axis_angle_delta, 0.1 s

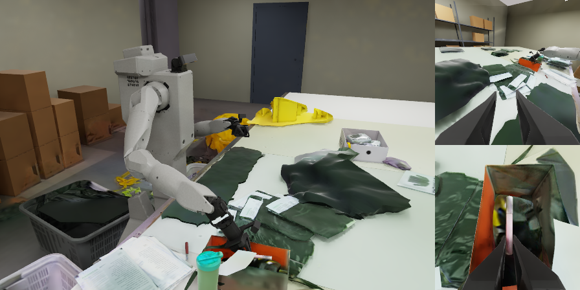R 698 -695 101, 59 5 -80, 8 -100 0, 13. L 450 130 271, 64 -76 -8, -76 -64 11, 35. Camera 928 -1651 881, -32 88 -34, 94 34 0

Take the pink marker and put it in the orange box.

right position: 0.2 0.1 -0.6; rotation: 0.02 -0.88 0.48 0.6; gripper: 0.0
left position: 0.0 0.0 0.0; gripper: 3.6
